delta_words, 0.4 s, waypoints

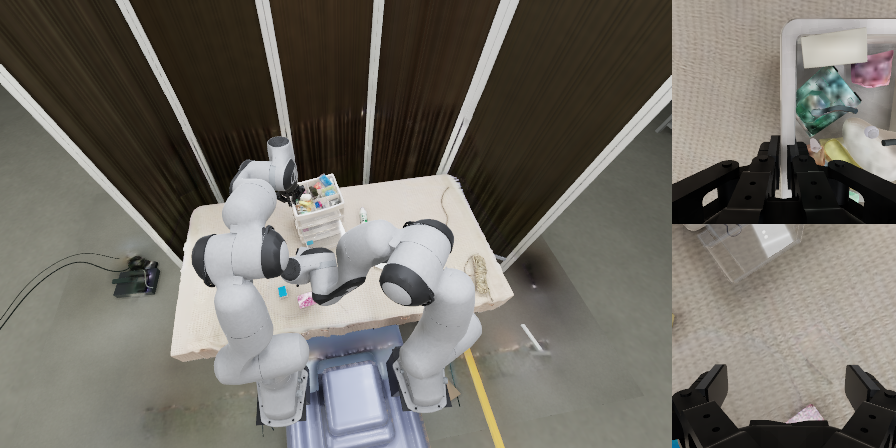R -129 1158 542, 10 92 38, 95 3 -30, 80. L -209 1022 803, -1 100 0, 94 1 33, 5. Camera 1248, -2 83 56, 100 2 0

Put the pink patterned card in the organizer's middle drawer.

R left 11 down 9 near 45 tipnear 7 cw 31 tipleft 3 open 1 L away 1 tipaway 0 close 5
